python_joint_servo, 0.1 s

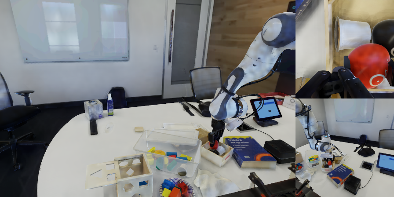R joints -6 49 2 -115 -5 164 -25, 564 -26 66, -1 1 -100, -41 91 1, 47. Camera -152 610 667, 89 -28 -35, -29 -96 2
arm.servo_j([-0.104, 0.852, 0.039, -2.004, -0.084, 2.854, -0.434])
arm.gripper.move(0.047)

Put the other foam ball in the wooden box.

arm.servo_j([-0.092, 0.857, 0.030, -2.000, -0.088, 2.855, -0.430])
arm.gripper.move(0.006)
